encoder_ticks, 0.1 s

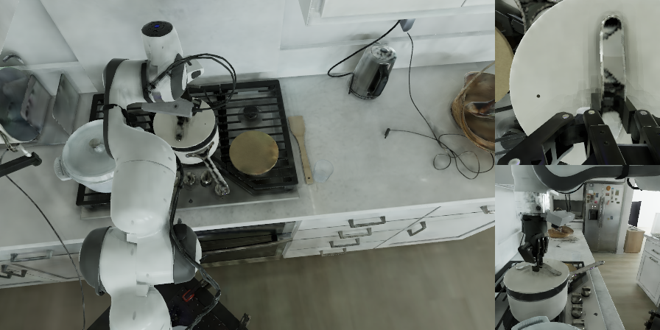R joints 24 22 18 -75 -6 96 10, 529 410 214, -1 1 -100, -50 87 1, 21. Camera 195 -135 1050, 35 29 -89, 64 -77 0
2316,2294,2256,1194,1977,3143,2166,21

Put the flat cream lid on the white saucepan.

2318,2299,2255,1193,1969,3149,2168,1
